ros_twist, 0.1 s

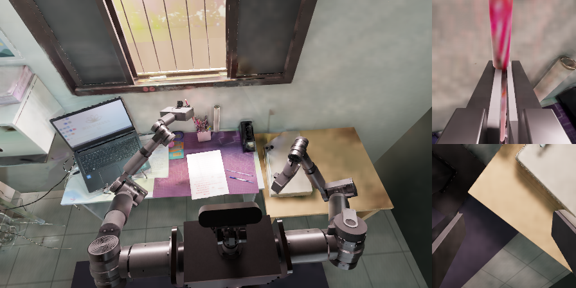R 342 -311 146, 0 0 -100, 66 -75 0, 52. L 786 138 310, 78 -43 -45, -36 -90 24, 2. Camera -159 38 1314, 56 -3 -83, -8 -100 -2

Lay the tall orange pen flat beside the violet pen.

right_twist: {linear: {x: 0.000, y: 0.000, z: 0.000}, angular: {x: 0.00, y: 0.00, z: 0.00}}
right_gripper: {position: 0.051}
left_twist: {linear: {x: -0.248, y: -0.107, z: -0.114}, angular: {x: -0.47, y: 0.91, z: 0.60}}
left_gripper: {position: 0.000}
